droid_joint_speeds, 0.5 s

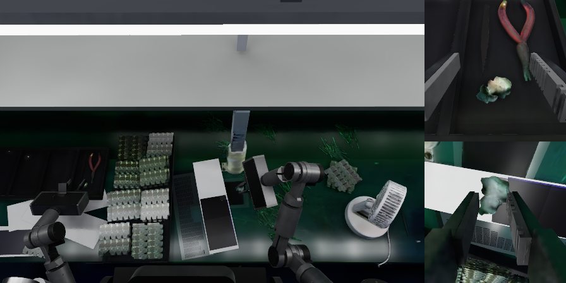R joints 131 -109 -80 -97 0 127 77, 385 -140 121, 15 36 -92, -94 -23 -25, 20. L joints -78 -101 73 -136 -11 72 21, 429 475 69, 79 0 -62, 0 -100 0, 51. Camera 32 -43 1169, 46 0 -89, 0 -100 0

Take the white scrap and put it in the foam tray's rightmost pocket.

[0.03, 0.06, -0.15, 0.09, 0.33, -0.05, -0.39, 1.00, 0.00, 0.00, 0.00, 0.00, 0.00, 0.00, 0.00, 0.44]
